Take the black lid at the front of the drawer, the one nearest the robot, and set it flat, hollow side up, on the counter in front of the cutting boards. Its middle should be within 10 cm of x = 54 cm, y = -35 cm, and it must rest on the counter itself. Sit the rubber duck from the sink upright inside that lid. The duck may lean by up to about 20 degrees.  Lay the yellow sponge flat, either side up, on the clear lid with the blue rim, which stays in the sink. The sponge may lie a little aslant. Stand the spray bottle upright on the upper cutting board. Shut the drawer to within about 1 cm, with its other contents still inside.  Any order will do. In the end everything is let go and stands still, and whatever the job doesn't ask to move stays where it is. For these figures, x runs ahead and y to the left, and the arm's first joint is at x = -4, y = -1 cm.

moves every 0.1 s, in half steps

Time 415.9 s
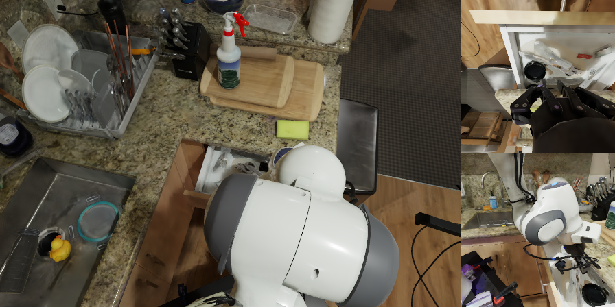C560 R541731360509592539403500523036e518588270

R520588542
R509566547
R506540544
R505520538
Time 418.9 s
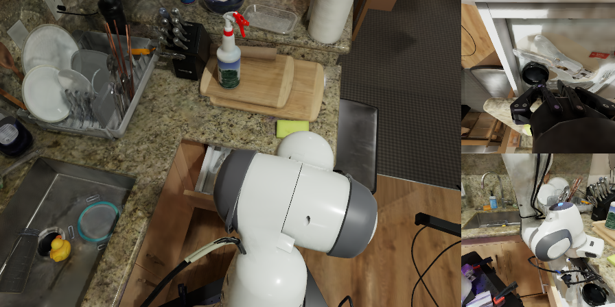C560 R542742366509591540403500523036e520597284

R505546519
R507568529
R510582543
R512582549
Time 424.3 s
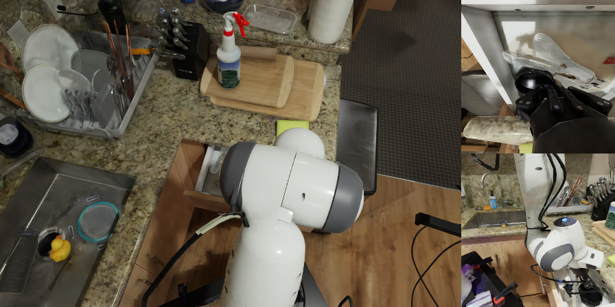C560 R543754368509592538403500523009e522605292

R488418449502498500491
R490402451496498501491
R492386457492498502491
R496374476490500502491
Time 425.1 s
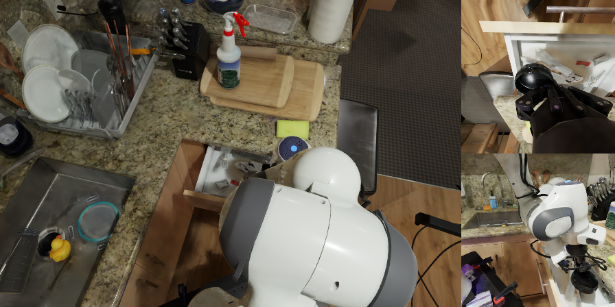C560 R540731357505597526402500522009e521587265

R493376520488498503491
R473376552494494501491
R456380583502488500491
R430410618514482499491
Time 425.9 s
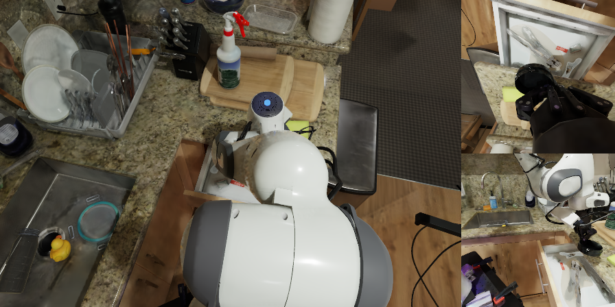C560 R520712376503596528400503502009e514585263

R411512676530482507491
R438530655527488508491
R459544639522494507491
R480554614518498506491
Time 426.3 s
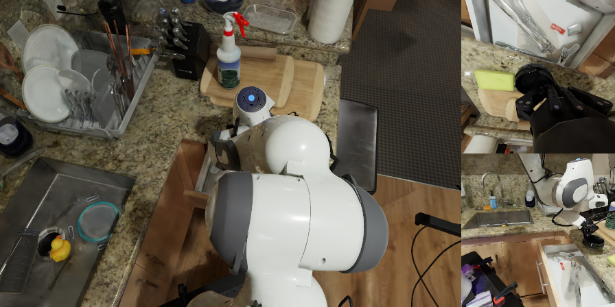C560 R511717392500594535400502493009e519591275

R491558599514502507491
R495548581514504507491
R496538571514504505491
R496522561513504503491
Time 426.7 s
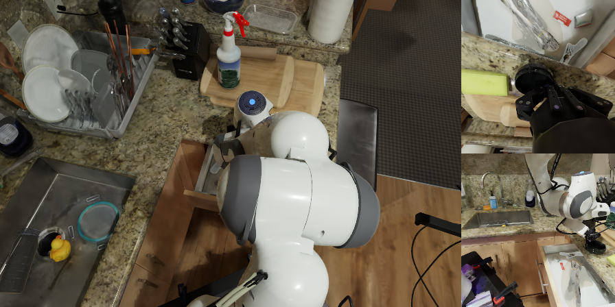C560 R511726397498593536400501493009e522597283

R494510553511504503491
R493498549511504503491
R494496543511504503491
R495496540511504503491
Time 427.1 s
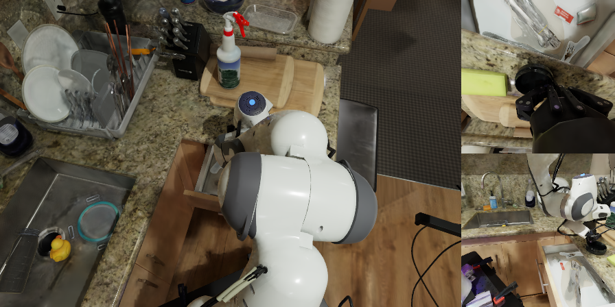C560 R511726399498593537400501493009e522599285

R495496538511504503491
R494498534509504504491
R495498524507502502491
R499498515
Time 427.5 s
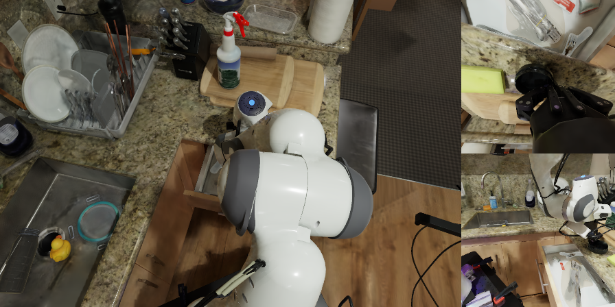C560 R510726403497592540400500494009e522600287

R501498506
hold
R501498496
R499498496
R499498496
R499498496
R499498496
R499498496
R499498496
R499498496
R499498496
R499498496
R499498496
R499498496
R501498496
R501498496
R501498496
R501498496
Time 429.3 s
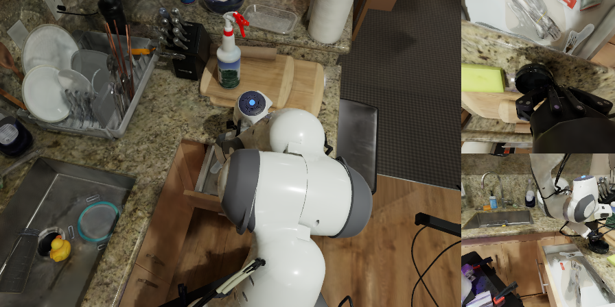C560 R510726404497591541400500495009e522600288

R501498496498500500523
R501498496498500500523
R501498498498500500522
R501500496498500500513
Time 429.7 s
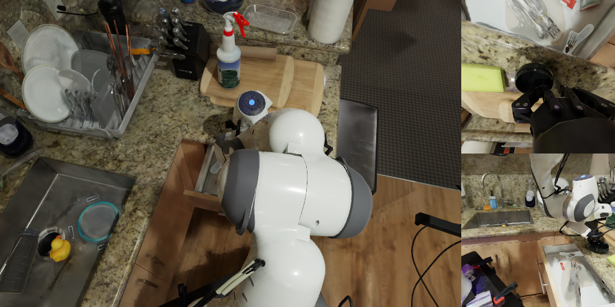C560 R510726404497591541400500494030e522600287

R501502496
R501502498
hold
hold
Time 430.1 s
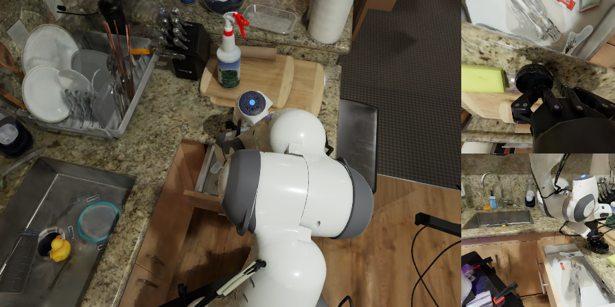C560 R510726403497591541400499495032e522600287

hold
hold
hold
hold
R500490502
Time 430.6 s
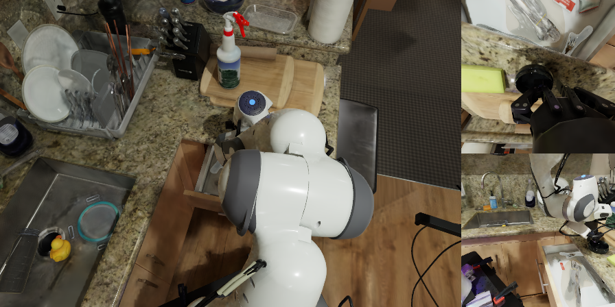C560 R510726403497592540400499495032e522600287

R500482502
R504462501500504500500
R508446500500508500500
R520438499497520503505
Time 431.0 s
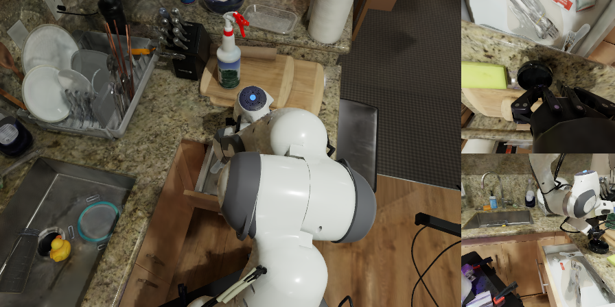C560 R511721403498592540400499497032e522598285

R532434496495532505505
R548448495490552509511
R561464496489568513507
R572478499487580515513
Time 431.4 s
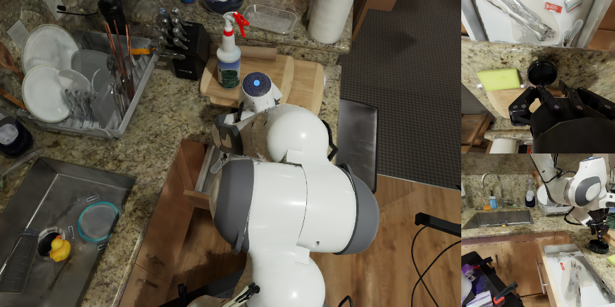C560 R517714402502594535402495521045e520594280

R579490504485588516507
R582496507485592516514
R581498511486594518507
R579498514486594518513
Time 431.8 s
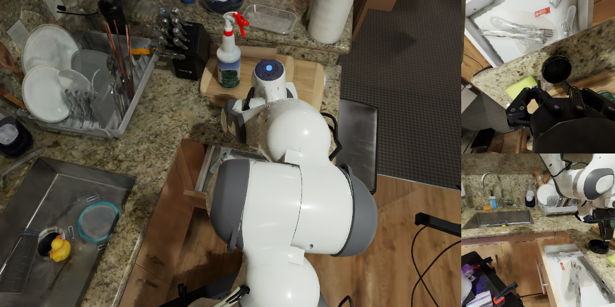C560 R530711399507597524422491561059e519594280

R580502516486594518507
R580506518485594516515
R581512522483594516510
R582516524483592516515
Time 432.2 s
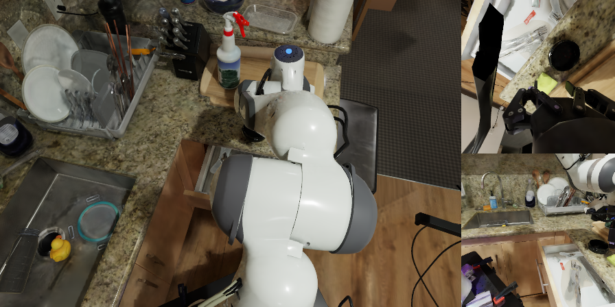C560 R541709398506599512458492590074e520596282

R582516525483592516508
R576518527487584513512
R568520527486576512500
R552520527489558507505
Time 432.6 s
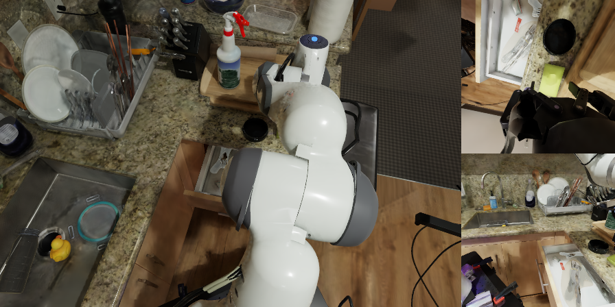C560 R551709397500600503496497600087e523600287

R539520526493544504500
R526522524496528499500
R518522522497518497500
R513520520497512497500
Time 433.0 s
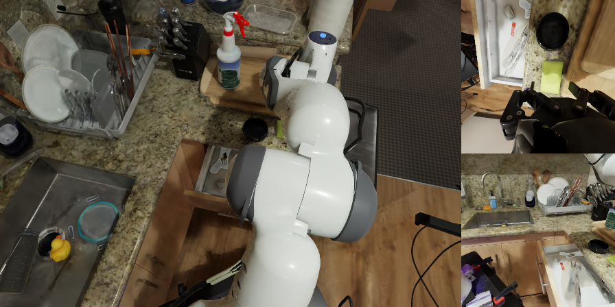C560 R553709398498600501508499600087e524602289

R512520518497510497500
R514518515499508496500
R516520515499508496500
R513518513499506496500
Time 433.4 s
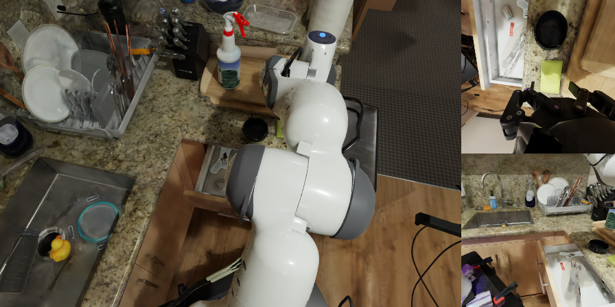C560 R554710399499600500510500599087e524604290

R509514512
R506508509
R503500505
R502496500
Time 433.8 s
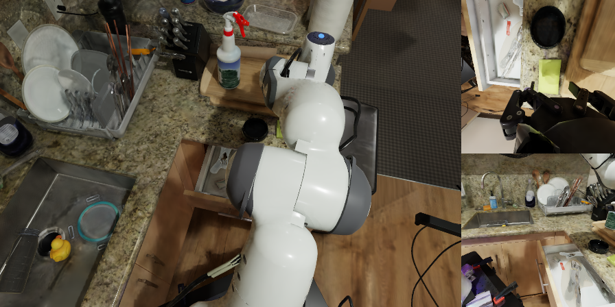C560 R555712401499600500512500599087e524606292

R501496498
R501496496
R501498494
R501498494
R501498494
R501498494
R501498494
R501498494
R501498494
R501498494
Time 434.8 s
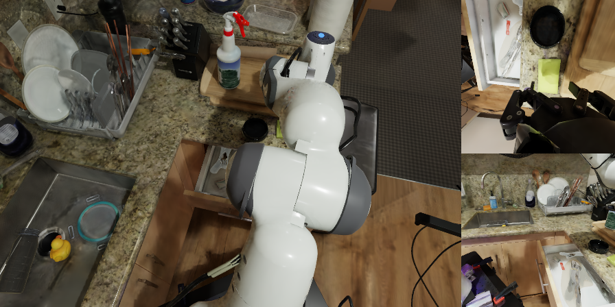C560 R555711401500600500512500599087e524606292

R501498494
R499498494
R499500496
hold
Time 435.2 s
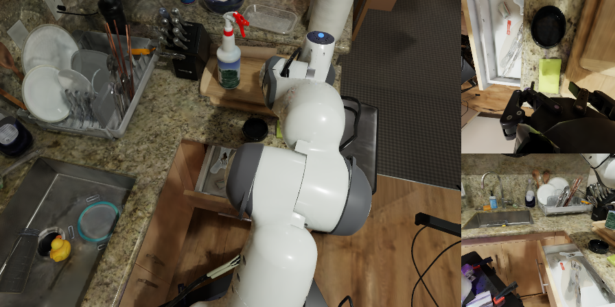C560 R555711401500600500511500599087e524605292

hold
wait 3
R500508502
R501514504
R499534504
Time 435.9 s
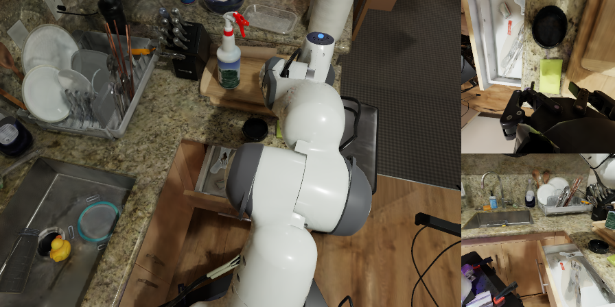C560 R555712400500600499511501599087e524605292

R499550506
R500570510
R501586514
R504582516
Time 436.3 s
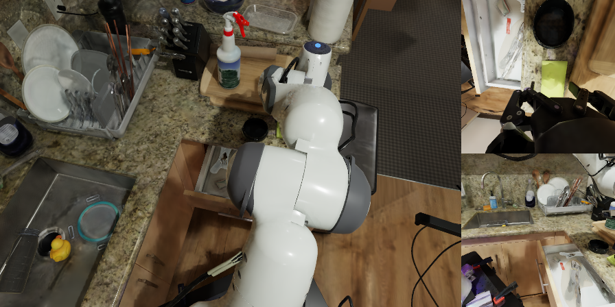C560 R554720399499600499511501599087e525607293

R504574516
R504554518
R504536518
R502522518
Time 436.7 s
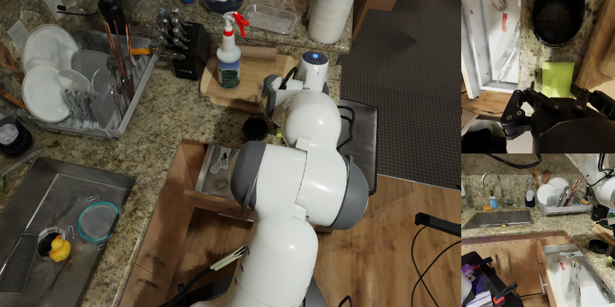C560 R554727399499600499511501599087e526610295

R502514518
R502510516
R502510516
R502510516502502500460
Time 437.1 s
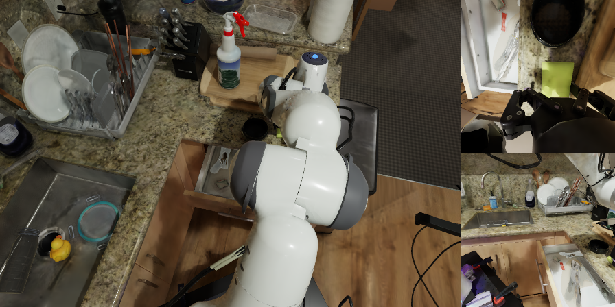C560 R554727399499600499511501599086e526610296

R503510514502502500460
R503508514502502500460
R503506512500502500460
R502502510500502500460
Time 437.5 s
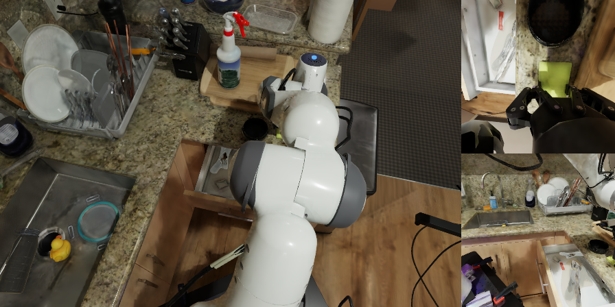C560 R555728400500600500512500599057e525611296

R499500506500500500460
R499500502500500500460
R500500498498500500460
hold
